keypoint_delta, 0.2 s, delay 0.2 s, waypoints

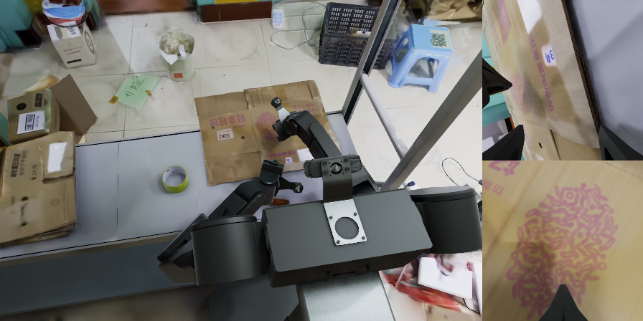R 128 1070 777, -36 82 44, 79 2 61, 0. L 106 1063 604, 23 60 77, -18 80 -57, 57. Camera 1113, 0 86 52, 100 0 0

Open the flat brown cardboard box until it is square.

R498513500496498501504498507 L502512502500496503500504497
